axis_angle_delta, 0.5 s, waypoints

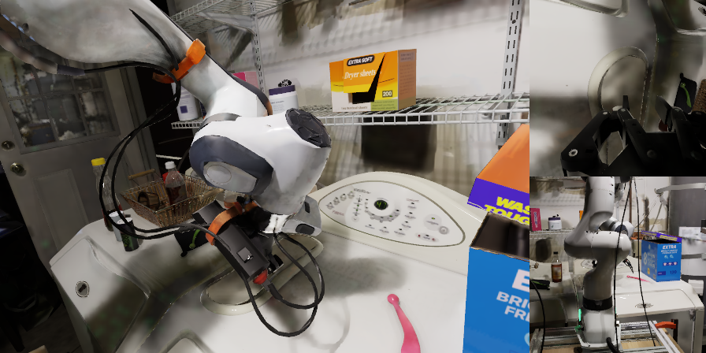R 468 -25 78, -4 59 -81, -10 80 59, 45. Camera 202 -486 412, 58 76 -29, 76 -64 -13

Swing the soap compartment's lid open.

position: 1.1 -3.3 -0.7; rotation: 0.88 0.41 -0.24 3.4; gripper: 4.5
